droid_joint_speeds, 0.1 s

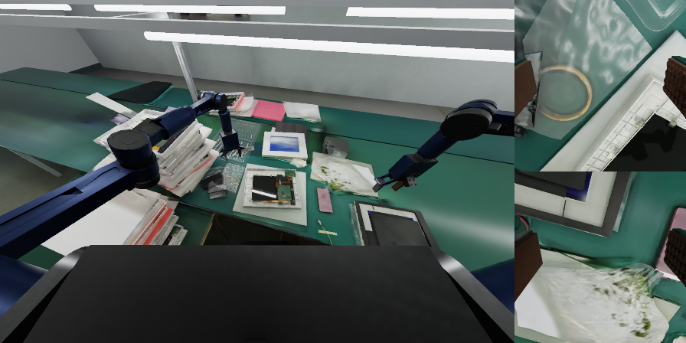R joints -7 -11 -125 -78 -75 31, 336 -521 208, -3 -1 -100, -8 100 -1, 74. L joints 3 103 7 74 -81 132, 600 143 117, 0 -1 -100, 48 -87 1, 75. Torso joints 46. Base. Camera 21 -1 721, 63 1 -78, 0 -100 -1

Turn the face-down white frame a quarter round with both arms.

[-0.11, 0.85, 0.20, -0.40, 0.07, -0.35, 0.00, 0.00, 0.00, 0.00, 0.00, 0.00, 0.00, 0.00, 0.000, 0.000, 0.000, 0.00]
